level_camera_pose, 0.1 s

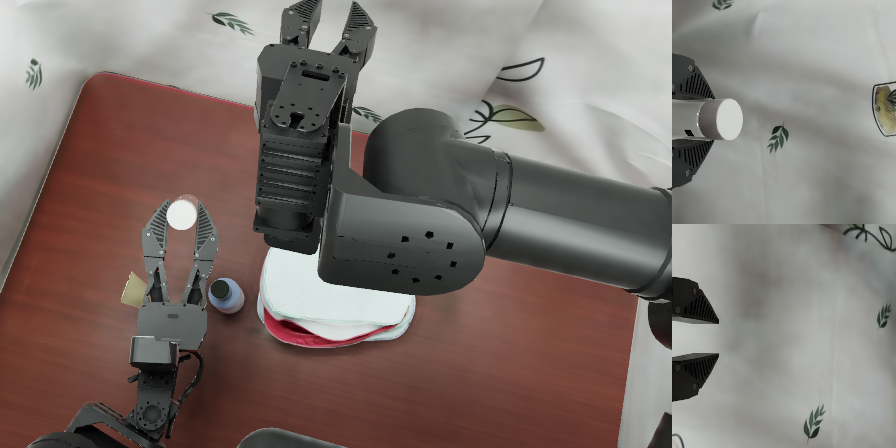R -2 573 368, 16 52 84, -98 -3 20, 29. L -194 814 241, 3 -2 100, 98 20 -3, 34. Camera 1018, 0 96 27, 100 0 0
R500643342516552584402497520029 L452703310503498600598520497034

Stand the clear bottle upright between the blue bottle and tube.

R500643342516552584402497521030 L451707307502504600598518497023
